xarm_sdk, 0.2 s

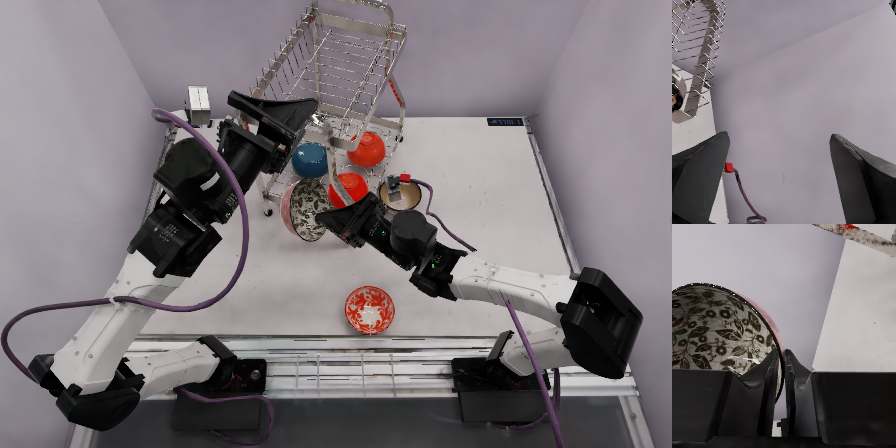R 250 67 282, 67 74 -5, 23 -26 -94, 5. L 276 92 519, 89 -44 10, -25 -31 92, 84. Camera -177 25 969, 51 2 -86, 0 -100 -3
right.set_servo_cartesian([250.5, 66.8, 282.4, -92.9, -20.2, -41.0])
right.set_gripper_position(52)
left.set_servo_cartesian([275.7, 91.7, 518.8, 84.0, -22.5, 66.1])
left.set_gripper_position(839)

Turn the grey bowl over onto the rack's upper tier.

right.set_servo_cartesian([251.2, 37.7, 348.6, -77.5, -12.3, -46.6])
right.set_gripper_position(0)
left.set_servo_cartesian([271.7, 93.9, 504.5, 86.9, -20.0, 64.1])
left.set_gripper_position(850)
